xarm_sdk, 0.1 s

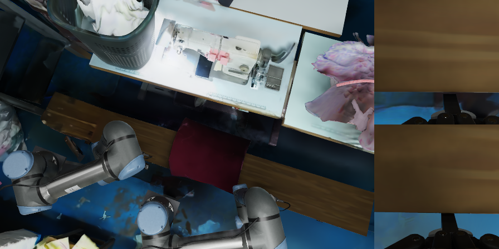R 222 -827 411, 25 -11 -96, 8 -99 14, 0. L 190 -82 410, 24 -11 -97, 8 -99 13, 0. Camera 170 -370 2155, 19 7 -98, 36 -93 0
right.set_servo_cartesian([221.6, -827.1, 410.8, 171.8, -13.5, 6.8])
right.set_gripper_position(1)
left.set_servo_cartesian([190.0, -81.6, 409.5, 172.1, -13.0, 6.7])
left.set_gripper_position(1)

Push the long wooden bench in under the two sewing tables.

right.set_servo_cartesian([229.8, -828.3, 415.7, 171.5, -14.0, 7.1])
left.set_servo_cartesian([198.2, -82.9, 415.1, 171.8, -13.5, 6.9])
left.set_gripper_position(0)
